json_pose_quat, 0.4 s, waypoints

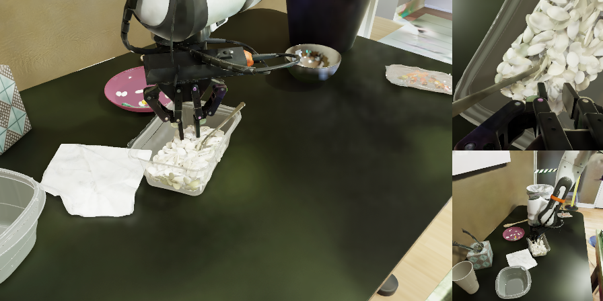R 533 5 39, 0 0 -100, 47 88 0, 24. Camera 67 311 435, 60 -50 -62, -65 -76 -1
{"arm": {"position": [0.533, 0.005, 0.039], "rotation": [0.001, 0.241, 0.971, 0.000], "gripper": 0.024}}

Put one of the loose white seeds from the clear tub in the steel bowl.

{"arm": {"position": [0.531, 0.005, 0.037], "rotation": [0.000, 0.240, 0.971, 0.000], "gripper": 0.000}}
